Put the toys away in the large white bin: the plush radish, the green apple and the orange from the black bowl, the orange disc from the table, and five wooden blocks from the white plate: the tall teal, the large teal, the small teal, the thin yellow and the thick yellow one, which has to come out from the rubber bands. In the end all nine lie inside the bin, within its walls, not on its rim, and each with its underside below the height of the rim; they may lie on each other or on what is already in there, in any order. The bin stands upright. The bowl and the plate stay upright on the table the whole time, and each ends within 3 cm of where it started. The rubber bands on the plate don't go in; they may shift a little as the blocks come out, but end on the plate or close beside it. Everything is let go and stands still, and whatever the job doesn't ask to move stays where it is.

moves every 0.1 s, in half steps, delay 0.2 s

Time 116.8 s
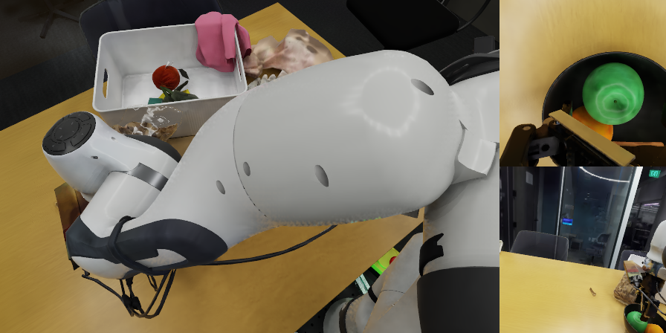C561 R444667307501600500456500590084e541543268

R503496500
R503496500
hold
hold
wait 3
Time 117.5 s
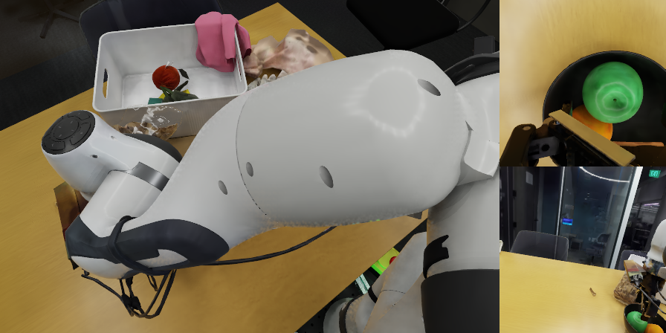C561 R444666307500600500456500590084e541543268

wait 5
R498530506
R496560512
R494578515500502503500
R489600514
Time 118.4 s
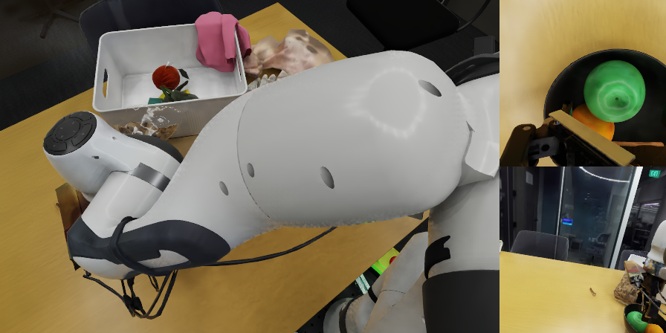C561 R445667307501600500456500590084e541543268

R486612512
R484596508
R482568507
R482540507
